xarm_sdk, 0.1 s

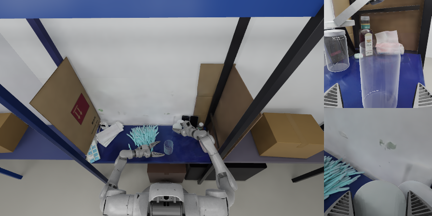R 659 -110 189, 63 49 -60, 61 -79 -1, 86. L 491 36 89, 31 -91 -26, -95 -32 0, 118. Camera -74 7 1358, 63 2 -77, 2 -100 -1
right.set_servo_cartesian([659.2, -110.1, 188.9, -179.2, -53.0, 36.8])
right.set_gripper_position(609)
left.set_servo_cartesian([490.6, 35.6, 89.3, -179.8, -75.0, -71.3])
left.set_gripper_position(839)

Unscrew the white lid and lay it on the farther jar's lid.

right.set_servo_cartesian([688.0, -126.8, 189.4, -180.4, -53.1, 33.9])
right.set_gripper_position(537)
left.set_servo_cartesian([488.6, 53.0, 96.5, -169.9, -72.2, -83.3])
left.set_gripper_position(803)
